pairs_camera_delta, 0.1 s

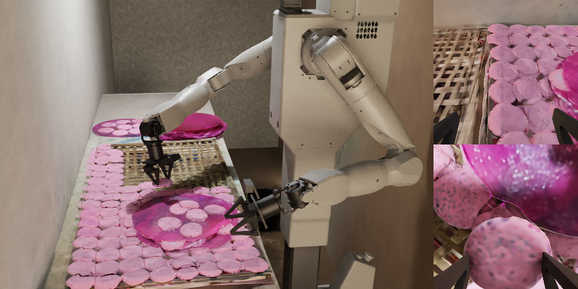R -213 138 2021, 20 95 23, -57 30 -76, 67. L 43 228 1504, -91 40 0, -15 -34 93, 89. Camera 909, 0 -94 -34

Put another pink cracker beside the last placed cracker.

R: position x=+1 y=-5 z=+31 rotation rx=+0.2 ry=-2.8 rz=-0.5 grip=-2 | L: position x=+0 y=+0 z=+0
